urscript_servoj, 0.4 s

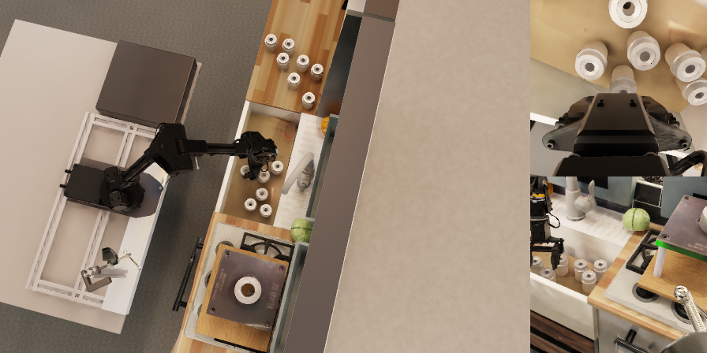R joints 28 38 6 3 69 1, 276 159 -18, -34 -15 -93, 42 -91 -1, 47. Camera 399 -114 1241, -5 20 -98, 97 24 0
servoj([0.4883, 0.6570, 0.0971, 0.0541, 1.2128, 0.0250])
rq_move(15)

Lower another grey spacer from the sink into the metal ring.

servoj([0.4753, 0.6650, 0.0971, 0.0537, 1.2115, 0.0250])
rq_move(10)
